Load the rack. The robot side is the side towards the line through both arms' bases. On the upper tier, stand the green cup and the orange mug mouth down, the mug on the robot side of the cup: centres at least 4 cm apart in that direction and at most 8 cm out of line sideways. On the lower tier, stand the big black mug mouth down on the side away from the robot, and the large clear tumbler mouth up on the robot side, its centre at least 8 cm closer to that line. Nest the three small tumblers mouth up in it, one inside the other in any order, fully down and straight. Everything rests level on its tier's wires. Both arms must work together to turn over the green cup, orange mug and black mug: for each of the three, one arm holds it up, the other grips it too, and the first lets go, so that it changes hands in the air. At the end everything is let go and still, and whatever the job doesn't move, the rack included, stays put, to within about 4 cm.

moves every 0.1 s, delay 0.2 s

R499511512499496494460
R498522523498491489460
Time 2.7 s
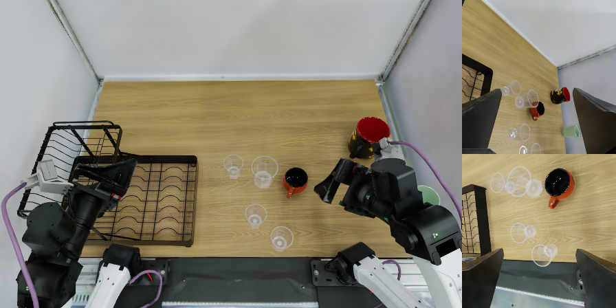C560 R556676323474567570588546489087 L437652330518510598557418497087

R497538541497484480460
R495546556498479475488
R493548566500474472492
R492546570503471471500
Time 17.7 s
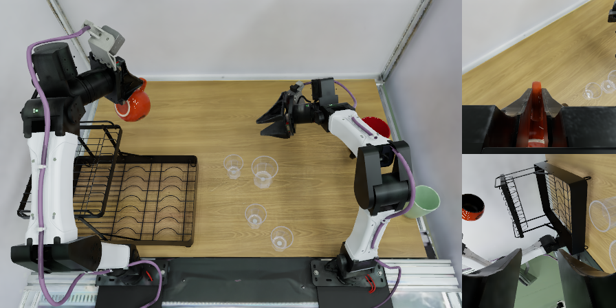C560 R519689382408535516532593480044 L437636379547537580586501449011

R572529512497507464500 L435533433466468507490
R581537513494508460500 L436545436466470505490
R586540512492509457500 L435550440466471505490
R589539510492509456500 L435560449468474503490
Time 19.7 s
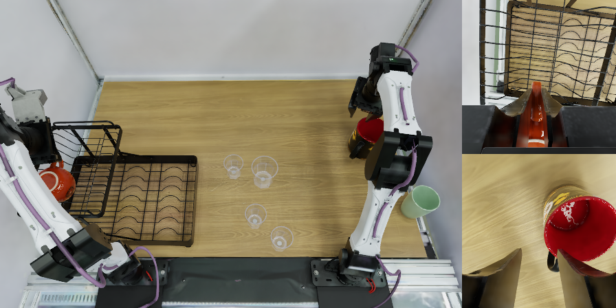C560 R598704400515594531592499460044 L390663344494584553599499513011

R501500498
R499498497
R497498497
R497498497
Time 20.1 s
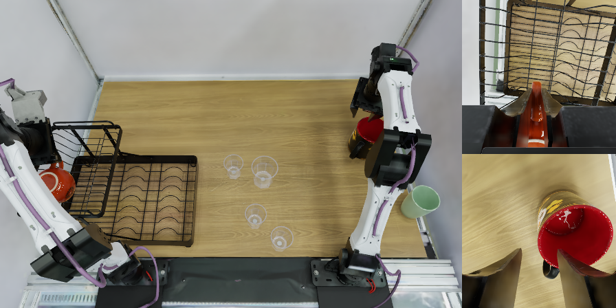C560 R600705401516594530591497460044 L390663343494584553599499513011

R497499497
R497499498
R498498498
R498498499
R499498499
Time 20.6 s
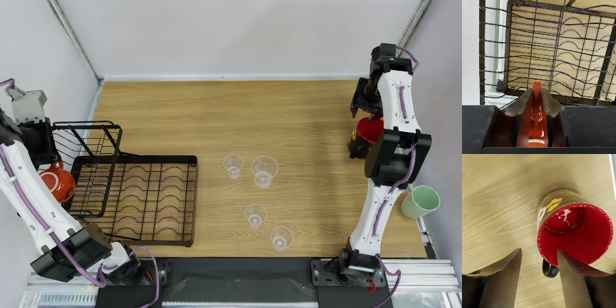C560 R600705401516594529591497460044 L390663343494584553599499513011

R498498500
R499498501
R499498501
R500508500 L499513503494500499490
R500519500501499500500 L498525504489500498490
R500530499 L498540505483500498490
R500536500 L497549507479500497490
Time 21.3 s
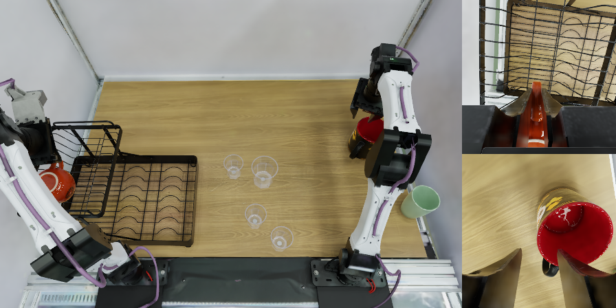C560 R600706400516595528591497460044 L390665343494586551599499513011

R500531504504499500500 L496544507485499499490
R501525508506499499500 L495534506491498501490
R501513508507499499500 L495525504497497503490
R501503508506499499500 L496518503500498503490
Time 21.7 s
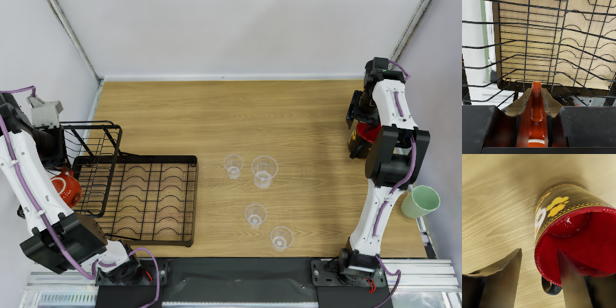C560 R599719398515596524591496460044 L390679344500594534599496512011

R501496507506499499500 L498511503502498503490
R500494505505499499500 L499505503502498503490
R500495503504499500500 L499502503502499503490
R499496501503499500500 L499503502
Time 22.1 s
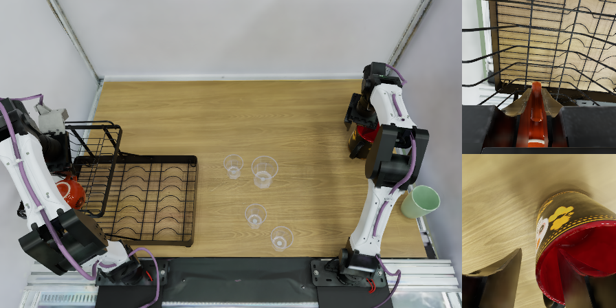C560 R600721400515595527592497460044 L389684344499594534599497513011

R500497500502499500460 L500504502
R499500499501499500460 L500504502
R499502500500500500470 L500504502
R500503499499500500495 L500504502
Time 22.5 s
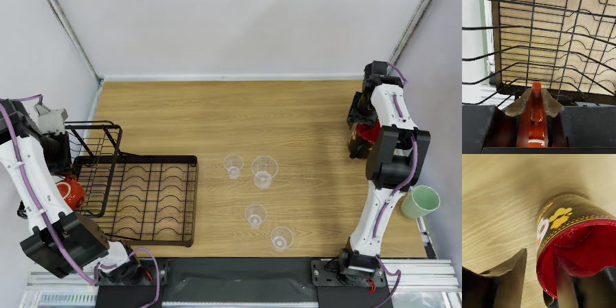C560 R599719400515594530592498460006 L389684344497594535599498513011

R501503499499500500495 L500504502
R501503499499500500495 L500504502
R500503499 L499503502
R500502499 L499502502
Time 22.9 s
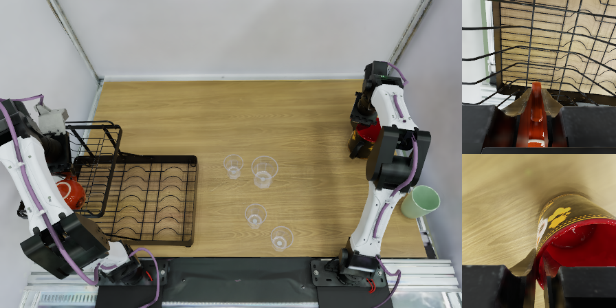C560 R599719400515594530592498460006 L389684344497594535599499513011

R500502499 L499501501500499500525
R500502499 L500501501500500500526
R500502500 L500501501500500500524
R500502499
